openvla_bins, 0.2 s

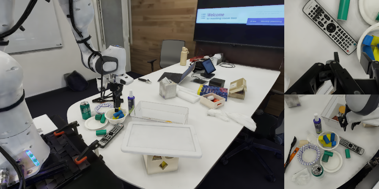R -150 79 888, -10 90 42, -29 -43 85, 42. Camera 635, -1 -90 -44

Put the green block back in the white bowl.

106 131 126 127 133 133 122
